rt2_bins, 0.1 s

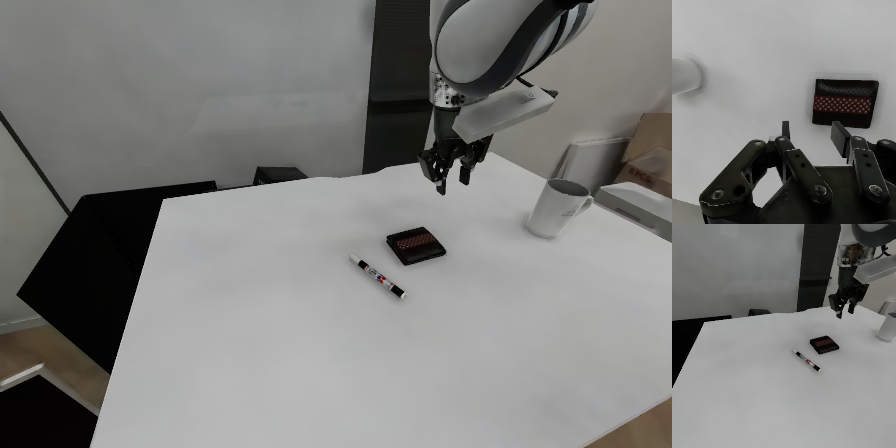R 640 -6 166, -2 -25 -97, 3 97 -25, 50. Camera 284 389 427, 73 -30 -61, -37 -93 2

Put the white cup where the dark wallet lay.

0 125 116 130 130 128 130 126
